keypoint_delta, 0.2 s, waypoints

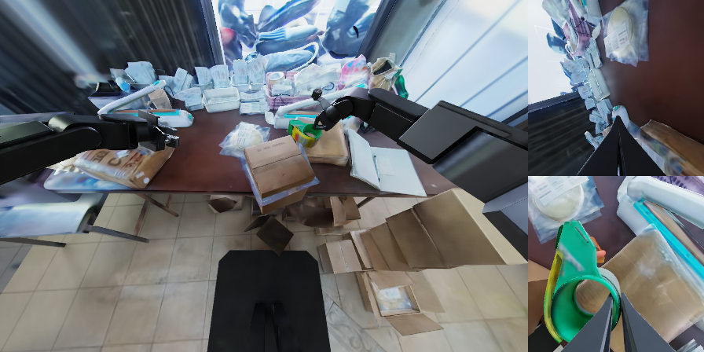R 211 448 491, -34 88 33, 69 -1 73, 11. L -302 373 390, 32 64 70, -27 77 -58, 0. Base. Camera 596, 0 87 50, 100 0 0

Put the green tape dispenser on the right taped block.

R520499496516499520505499501 L500500500500500500500500500
